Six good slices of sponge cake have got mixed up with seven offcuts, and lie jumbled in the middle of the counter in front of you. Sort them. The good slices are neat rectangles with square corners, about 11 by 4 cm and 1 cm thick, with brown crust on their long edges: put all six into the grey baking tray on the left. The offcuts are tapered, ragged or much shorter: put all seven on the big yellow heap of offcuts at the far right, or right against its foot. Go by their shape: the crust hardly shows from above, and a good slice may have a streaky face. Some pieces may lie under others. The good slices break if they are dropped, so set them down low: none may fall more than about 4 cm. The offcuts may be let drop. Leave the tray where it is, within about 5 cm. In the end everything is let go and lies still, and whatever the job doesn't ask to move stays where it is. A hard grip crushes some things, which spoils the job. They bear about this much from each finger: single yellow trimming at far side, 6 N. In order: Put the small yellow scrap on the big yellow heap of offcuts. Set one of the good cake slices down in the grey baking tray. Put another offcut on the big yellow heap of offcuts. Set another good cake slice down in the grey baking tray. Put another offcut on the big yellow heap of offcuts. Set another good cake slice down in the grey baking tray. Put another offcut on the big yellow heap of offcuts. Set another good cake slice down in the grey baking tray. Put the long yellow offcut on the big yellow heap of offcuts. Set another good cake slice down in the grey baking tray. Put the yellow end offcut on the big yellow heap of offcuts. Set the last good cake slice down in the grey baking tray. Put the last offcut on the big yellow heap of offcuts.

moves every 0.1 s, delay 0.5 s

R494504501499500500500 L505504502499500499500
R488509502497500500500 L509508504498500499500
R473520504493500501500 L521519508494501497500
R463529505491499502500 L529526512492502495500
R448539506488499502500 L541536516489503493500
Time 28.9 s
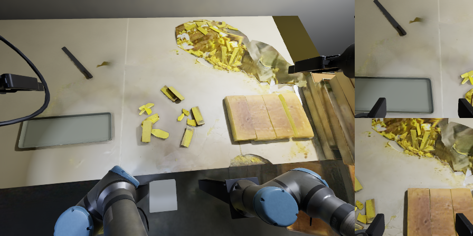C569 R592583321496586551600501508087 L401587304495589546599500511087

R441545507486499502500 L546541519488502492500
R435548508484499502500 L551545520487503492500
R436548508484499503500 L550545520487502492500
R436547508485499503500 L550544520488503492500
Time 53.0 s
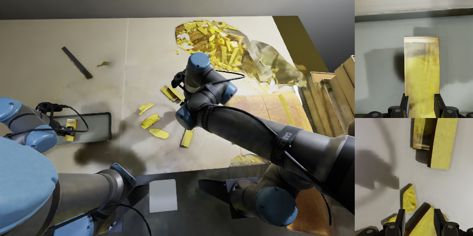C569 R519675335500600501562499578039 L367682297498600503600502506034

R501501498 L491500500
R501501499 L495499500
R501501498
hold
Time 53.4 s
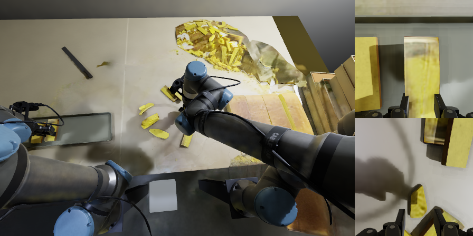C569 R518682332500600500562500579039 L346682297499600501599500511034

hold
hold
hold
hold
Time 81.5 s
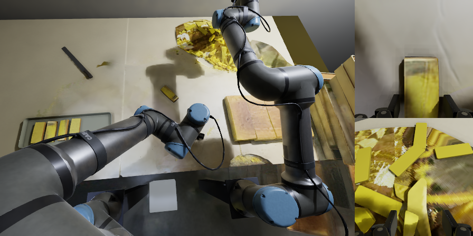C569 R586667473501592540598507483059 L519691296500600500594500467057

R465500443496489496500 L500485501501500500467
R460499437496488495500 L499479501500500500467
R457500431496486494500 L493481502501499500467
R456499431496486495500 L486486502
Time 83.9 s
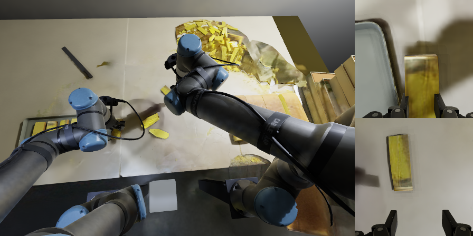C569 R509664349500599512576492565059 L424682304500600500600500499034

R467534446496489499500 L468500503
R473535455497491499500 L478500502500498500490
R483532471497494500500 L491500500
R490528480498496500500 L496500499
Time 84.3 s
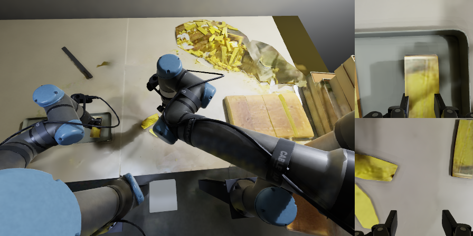C569 R493665324500600505563496578059 L398682307500600500600500508034

R497521491
R499515495
R501509499
R501505499
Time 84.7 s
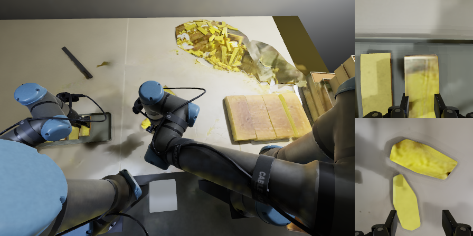C569 R481676305500600501552499586059 L386682308500600500599500512034

R501503499
R501502499
R501502499
R501501499
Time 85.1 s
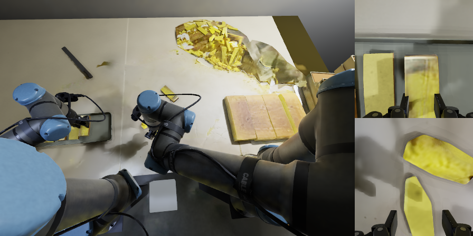C569 R479682302500600500550500587059 L386682308500600500599500512034

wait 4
R500508500 L500506500
R500516499 L500512500
R500520499 L500516500
R500518500 L500515500
R500513500 L500511500500500500517
R500509500 L500508500500500500517
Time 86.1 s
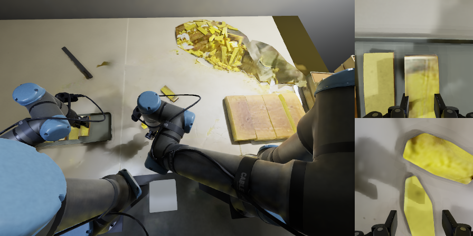C569 R479683302500600500550500587059 L386682307500600500599500512034

R500501500 L500503500500500500517
R500497501 L500501500500500500511
R500494500501500500460 L500491500
R499493501501500500460 L500483500
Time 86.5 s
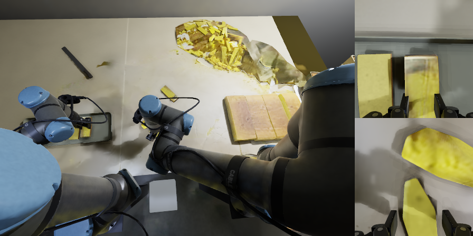C569 R479690301500600500550500587059 L386687308500600500599500512034

R499492501501500500460 L504472503
R499491501500500500460 L508469505500499500500
R499484501500500501460 L519478511500497500500
R499478501500500501460 L527491515500495500500
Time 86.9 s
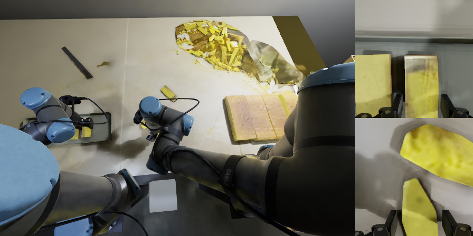C569 R480691301500600500550500587059 L386688307500600500599500512051

R502469508501501501490 L539500521500493500506
R505464515 L544500523500492500506
R514459533502504501490 L548500525500492500506
R520458545503506501490 L547500525500493500500
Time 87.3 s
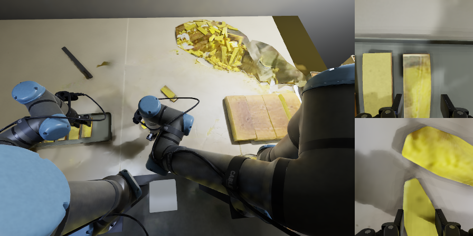C569 R480689301501600500549500587042 L388679308500600500599500513051

R528459562505508501490 L547501525500493500500
R532461569506508501490 L547501525500492500500
R535472575506509501490 L548501524500492500500
R535482575505509501490 L548500525500492500500
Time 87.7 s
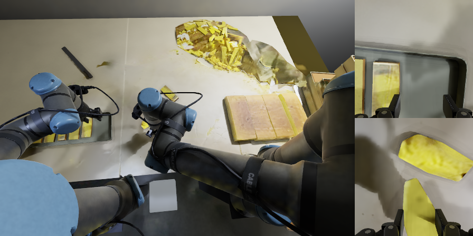C569 R481678304500600501550499586042 L401678315500600500598500521056

R535493576505509501467 L548500524500492499500
R535497576505509501478 L548501525500492499500
R535499575506509502491 L548501524500492500500
R500500500500500500500 L500500500500500500500
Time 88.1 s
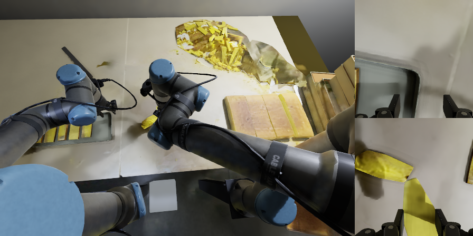C569 R491665326500600506558495581037 L418678324500600500595500531057

R500500500500500500500 L500500500500500500500
R495499491 L494500497
R510498522502503501500 L515500508
hold
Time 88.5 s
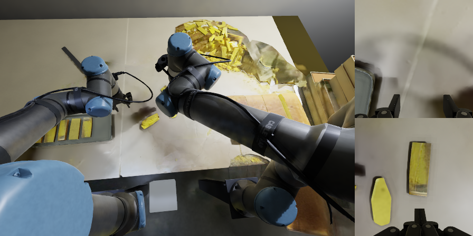C569 R504662353499599512567491573000 L436678333500600500592500540057

hold
R500498501
R500498501
hold
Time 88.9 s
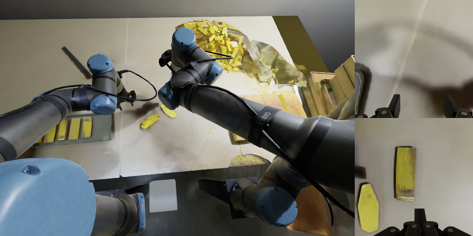C569 R505662356499599513569491572000 L438677334500600501591500541057

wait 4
R493518489498502500540
R486537477496503500540
R473547453491506500540
R466541440489508499540
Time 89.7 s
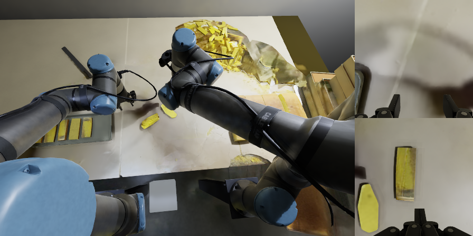C569 R505662356499599513569491572000 L438678334500600500591500541057

R470532447490508499532
R481529464494505499519
R493521485497502500507
R497516493
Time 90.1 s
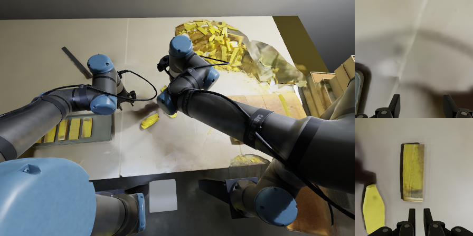C569 R501671349499600509571494570027 L438678334500600500591500541057

R501509499
R501505499
R501503499
R501502499
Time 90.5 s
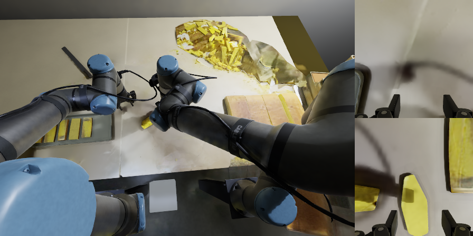C569 R492680335500600501576500565059 L438678334500600500591500541057

R501502499
R501502499
R501502499
hold
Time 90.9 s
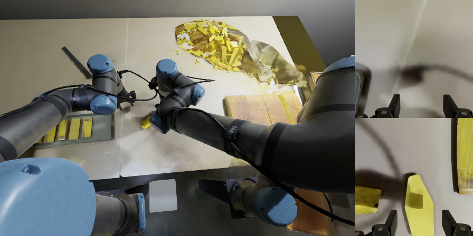C569 R492683334500600500576500565059 L438678334500600500591500541056

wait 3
R500502500500496499500
R500504500500492499500
R500510500500493500500
R499514500501497500500
R500517500
R500516501
R499512501
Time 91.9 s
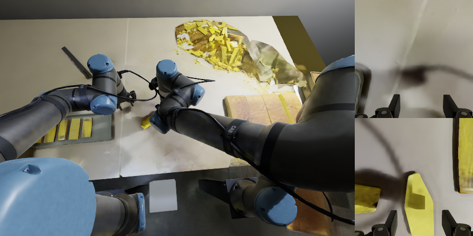C569 R492684334500600499575500567059 L438678334500600500591500541056

R499508500
R500501500
R500497500
R499494500500500500460
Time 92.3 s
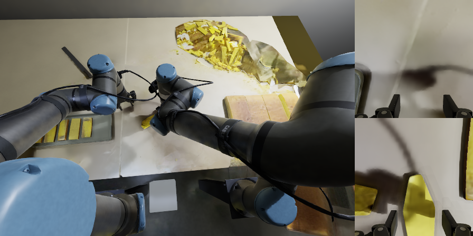C569 R492688334501600500572499570059 L438678334500600500591500541056

R499493501500500501460
R498491501500500501460
R499490501500500501460
R499484501500500500460
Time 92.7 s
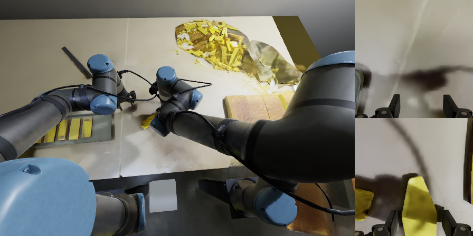C569 R493691334501600500572499570059 L438678334500600500591500541056

R498478501501500500460
R501469508
R505464514502501501490
R513459531503503501490
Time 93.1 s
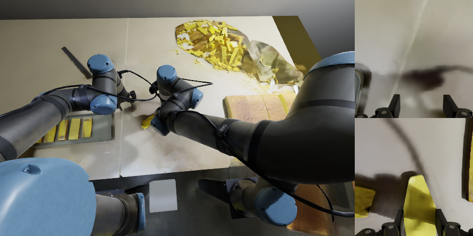C569 R493689334501600499572500570042 L438678334500600500591500541056

R519457543504504501490
R527458560506505501490 L503500502
R531460567507506501490 L507500504500499500500
R535472572507507501490 L515500508500497500500
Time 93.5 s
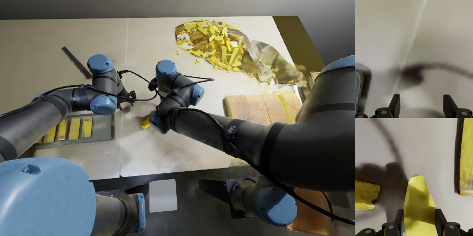C569 R493682335501600500572499570042 L438678334500600500591500541056

R535484572506506501490 L521499511500496500500
R535495572506506502490 L529499515500495500500
R534497572507506502490 L533499518500495500500
R534499572507507502490 L536500519500494500500
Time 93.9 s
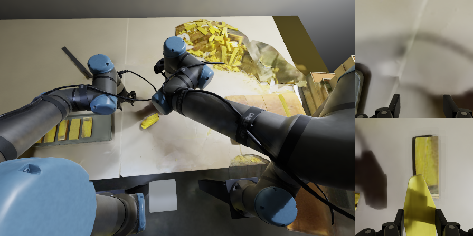C569 R502666355500600506576496565042 L439678334500600500591500541056

R534499572507506501490 L536500519500494500500
R535499573506506502490 L536500518500493500500
R535499572506506502490 L536500519500494500500
R535499572506507502490 L536500518500494500500
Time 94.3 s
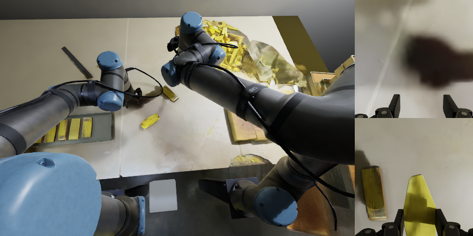C569 R515662381499599514581493558042 L448678339500600500588500547056

R534499572507506502490 L536500519500494500500
R535498572507506502490 L536499518500493500500
R535499572507506503490 L536499519500494500500
R535499572506507503490 L537499518500494500500
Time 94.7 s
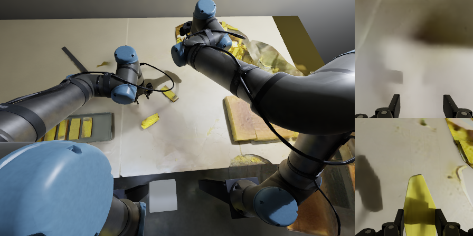C569 R528662407498598521586490551042 L461678346500600500584500554056

R535499572506506503490 L536500518500494500500
R533499569506506503490 L535500517500494500500
R532499566506505503490 L533500517500494500500
R527500555505505502490 L528508515500495500500
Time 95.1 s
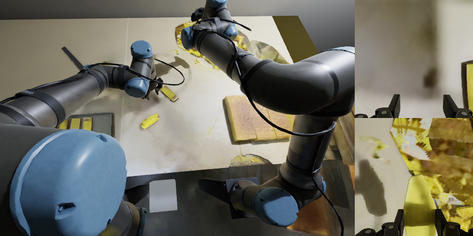C569 R539662430498596529589489544042 L472678351500600500580500560056

R523499546504504502490 L524516512500496500500
R514500529502502501490 L515517508
R509499520502501501490 L511512505
R503500508 L504505503
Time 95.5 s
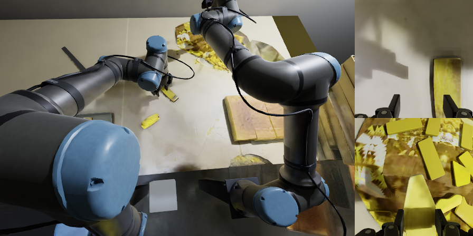C569 R553662458497593537593489535042 L487678358500600500575500566056

R501500503 L503502501
hold
hold
R500495501
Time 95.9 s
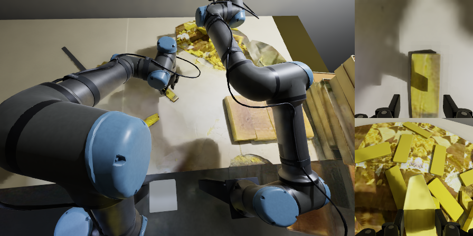C569 R560661471496591540594490532042 L493683361500600499573501569056

R500495501
R500496501
R500497501
hold
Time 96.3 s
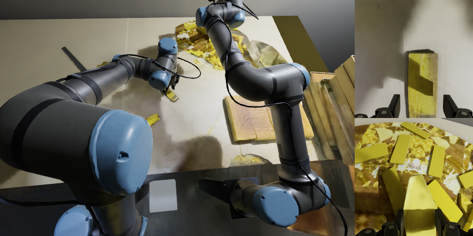C569 R560663472496591540594490531042 L494684362500600499573501569056

hold
R500502499
R500502499
hold
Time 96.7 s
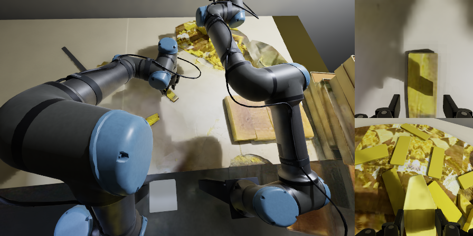C569 R560662472496591541594490531042 L494684362500600500573501569056

hold
hold
R500499500500500500522 L500507501
R500499500500500500522 L500515502
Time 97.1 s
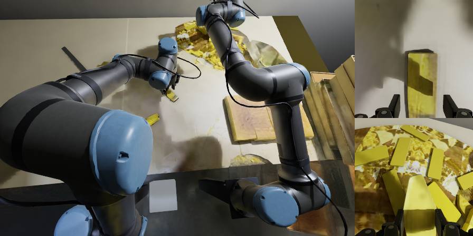C569 R560662472496591541594490531042 L494684362500600500573500569056

R500499500500500500522 L500520501
R500500500500500500517 L499520499
L499514499
L499510499
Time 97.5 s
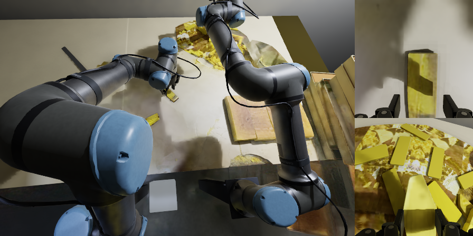C569 R560662472496591541594490531042 L494684362500600500573500569056

L499503499
L499500499
R496496494499502501500 L499497499500500500460
R493492488498503501500 L499496499500500500460
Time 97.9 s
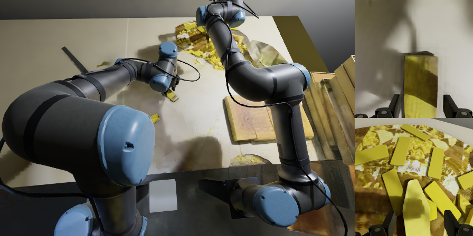C569 R560662472496591541594490531064 L494689363500600500573500569056

R483494472497507502500 L500493500500500500460
R476498461497509503500 L499492499500500500461
R467501445496512505500 L500484500500500500466
R463500438495513505500 L499479500500500500466
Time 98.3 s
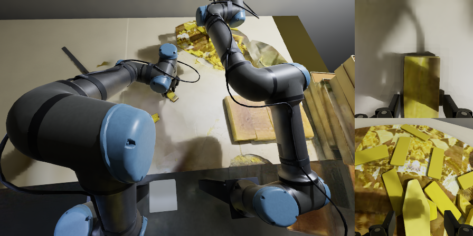C569 R560661472496591541594490531064 L494691362500600500573500569056

R459501433494515505500 L493481497500502500466
R459500433494516505500 L487485493
R460500433494516505500 L471493484500506500490
R461501433494515504500 L460496477500507500490
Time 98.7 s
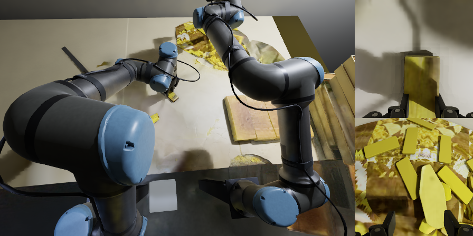C569 R552660459497593538598495521064 L494688362500600500573500569034

R460501434495515504500 L444499468500511500490
R460501433495515504500 L437499464500512500490
R460501433495516504500 L432499461500513500490
R460501433494516503500 L432499461500513500490
